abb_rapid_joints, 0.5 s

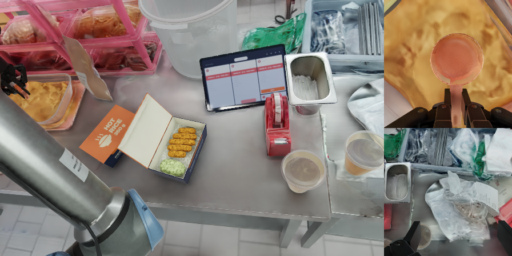R joints -73 -53 -112 -77 81 14, 367 -376 421, 49 -2 -87, -1 -100 2, 87. L joints -39 -120 -84 -65 90 1, 522 743 101, 0 0 -100, 76 -65 0, 13. Camera 44 -42 689, 49 25 -84, 13 -97 -21
T_ROB_R: MoveAbsJ [-73.2,-52.9,-111.7,-77.5,80.9,13.9], vmax, fine, tool0;
T_ROB_R: g_MoveTo 87.4;
T_ROB_L: MoveAbsJ [-38.8,-120.2,-84.4,-65.5,90.0,1.1], vmax, fine, tool0;
T_ROB_L: g_MoveTo 13.5;

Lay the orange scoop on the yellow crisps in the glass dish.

T_ROB_L: MoveAbsJ [-38.8,-121.2,-85.6,-63.3,90.0,1.1], vmax, fine, tool0;
T_ROB_L: g_MoveTo 0.0;
